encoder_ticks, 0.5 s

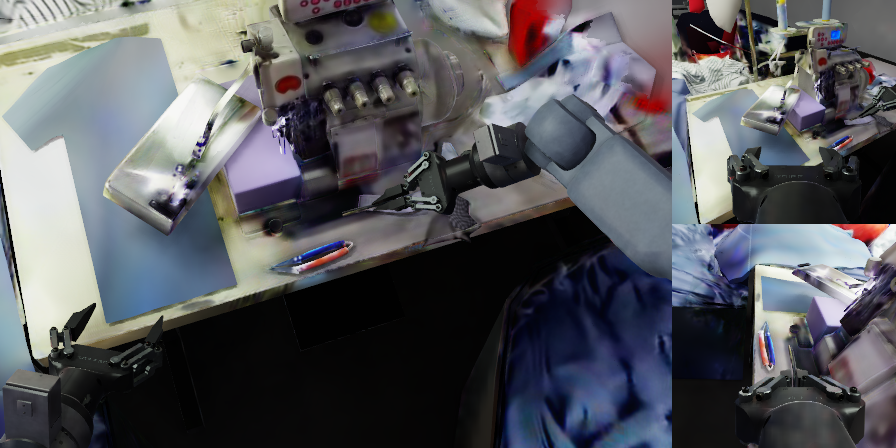R joints 12 50 -56 48 43 13 -59, 663 -173 68, 24 75 -62, 97 -14 21, 7. L joints -13 -10 49 -121 -91 27 -13, 546 193 232, 73 -42 -54, -50 -86 0, 81. Camera 133 79 1150, 43 -15 -89, -33 -94 0
2179,2615,1412,2592,2540,2194,1381,7,1897,1935,2609,674,1018,2356,1905,81

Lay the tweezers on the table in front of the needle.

2173,2704,1404,2534,2531,2199,1388,0,1897,1935,2609,674,1018,2356,1905,82
